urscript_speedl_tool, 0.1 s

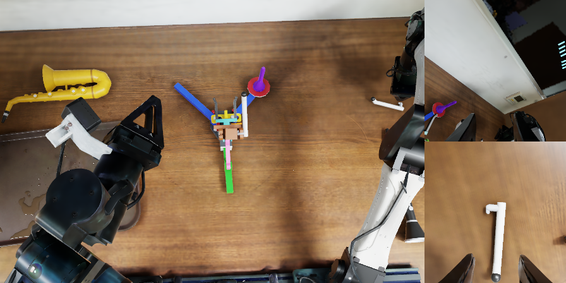R 495 809 452, 27 96 -4, -24 3 -97, 34. L -92 459 229, 30 9 95, 51 -86 -8, 28. Camera 890, 0 93 36, 100 0 0

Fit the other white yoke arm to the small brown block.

speedl(in_tool([0.000, 0.000, 0.000, 0.00, 0.00, 0.00]), a=5) # right
rq_move(161) # right
speedl(in_tool([-0.005, -0.002, -0.001, 0.00, 0.00, 0.00]), a=5) # left
rq_move(179) # left
